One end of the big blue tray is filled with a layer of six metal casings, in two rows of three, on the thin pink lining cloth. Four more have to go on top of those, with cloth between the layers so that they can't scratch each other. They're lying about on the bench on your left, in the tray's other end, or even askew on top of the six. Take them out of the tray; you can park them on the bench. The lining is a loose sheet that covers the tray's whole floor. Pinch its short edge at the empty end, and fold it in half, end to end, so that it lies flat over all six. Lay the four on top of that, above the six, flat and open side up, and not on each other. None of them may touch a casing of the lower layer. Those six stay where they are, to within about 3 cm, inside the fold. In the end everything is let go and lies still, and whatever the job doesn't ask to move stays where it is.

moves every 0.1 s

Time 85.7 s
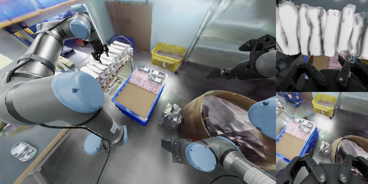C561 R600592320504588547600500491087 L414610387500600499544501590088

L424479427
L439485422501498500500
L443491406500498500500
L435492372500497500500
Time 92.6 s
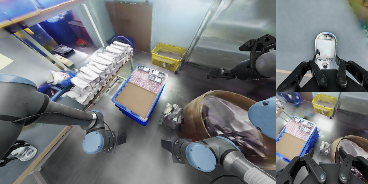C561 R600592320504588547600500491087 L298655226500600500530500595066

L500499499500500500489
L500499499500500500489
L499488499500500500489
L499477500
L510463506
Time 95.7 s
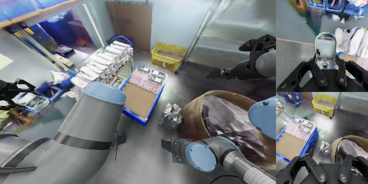C561 R600592320504588547600500491087 L358589290500600500533500595066

L509507538
L515510550
L524512561
L533515569500501500490
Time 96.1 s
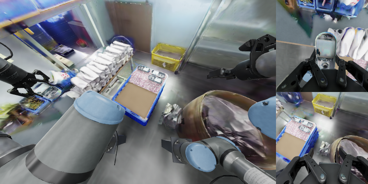C561 R600592320504588547600500491087 L364593309500600500533500594066

L544516573
L556519575
L568520574500501500490
L579522570
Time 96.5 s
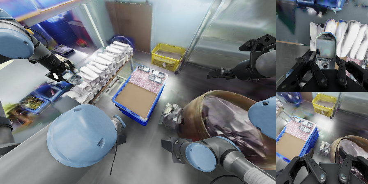C561 R600592320504588547600500491087 L385600336500600500535500594066

L587522562
L593522552500501500490
L594521541
L590520531
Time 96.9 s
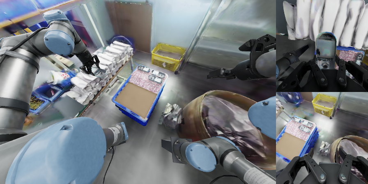C561 R600592320504588547600500491087 L419608355500600500536500593066

L582518522
L570516514
L554512508500501500490
L533508504
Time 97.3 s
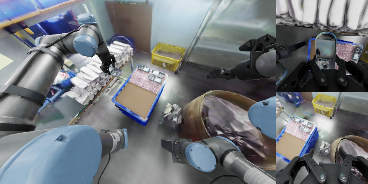C561 R600592320504588547600500491087 L443613361500600500536500593066

L514503501
L503501501
hold
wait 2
L502503506
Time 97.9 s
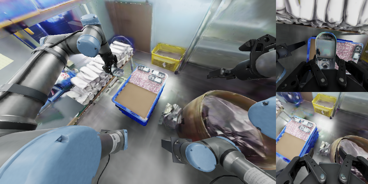C561 R600592320504588547600500491087 L445614361500600500537500593066

L508510520500501500490
L517521540500502500490
L528535559500503500490
L540550571500504500490
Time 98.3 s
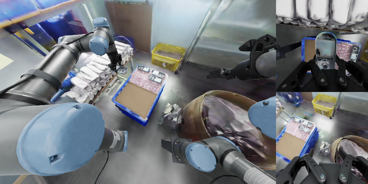C561 R600592320504588547600500491087 L452623377500600500539500592066

L551564577500505500490
L559577576499505501490
L565587570499505501490
L568592559500505500490
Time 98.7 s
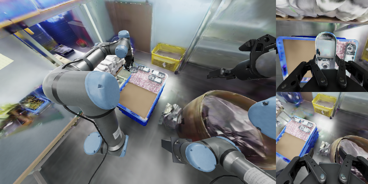C561 R600592320504588547600500491087 L474652405500600500545500589066

L566591546500504500490
L558583533500503500490
L546567522500503500490
L528543512
